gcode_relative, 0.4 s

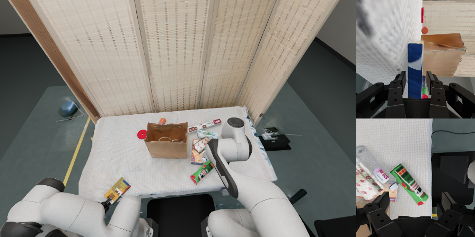R 323 -252 310, -3 -2 -100, -100 0 3, 85. L 171 457 13, 78 -62 -9, 7 -5 100, 34. Camera -55 0 1165, 62 -1 -79, -3 -100 -1

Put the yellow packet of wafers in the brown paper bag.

T2 G91 G1 X0.1 Y-0.1 Z-0.5 A-0.2 B-0.2 C0.0 S0.1
